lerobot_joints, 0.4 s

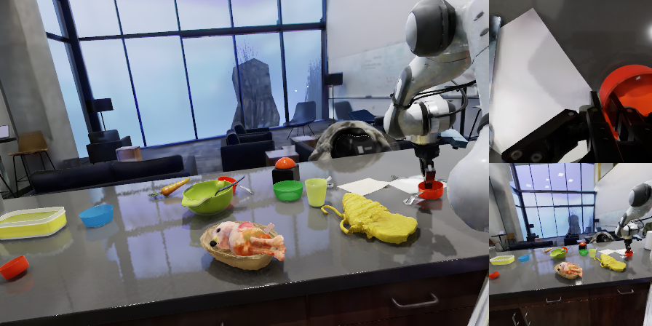R joints -47 28 -16 -109 1 142 -87, 295 -592 31, -6 -16 -99, -43 89 -12, 10. Camera 27 492 425, 73 -64 -25, -67 -73 -11
{"j1.pos": -46.9, "j2.pos": 27.5, "j3.pos": -15.9, "j4.pos": -108.7, "j5.pos": 0.6, "j6.pos": 142.2, "j7.pos": -86.7, "grip.pos": 12}

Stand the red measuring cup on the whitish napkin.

{"j1.pos": -45.8, "j2.pos": 24.1, "j3.pos": -16.4, "j4.pos": -107.4, "j5.pos": -0.5, "j6.pos": 137.5, "j7.pos": -85.7, "grip.pos": 0}
